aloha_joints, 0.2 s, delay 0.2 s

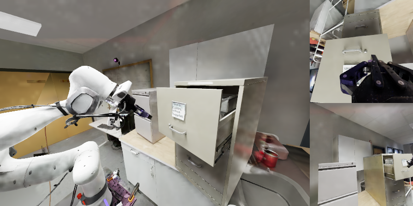R joints -24 -75 -20 -148 -19 124 -1, 217 -277 603, 64 -41 -65, 55 84 1, 0. Camera -138 -555 781, 81 55 -23, 55 -83 -5
[-0.412, -1.312, -0.347, -2.590, -0.333, 2.165, -0.025, 0.00]

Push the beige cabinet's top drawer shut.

[-0.373, -1.126, -0.349, -2.549, -0.326, 2.304, 0.011, 0.00]
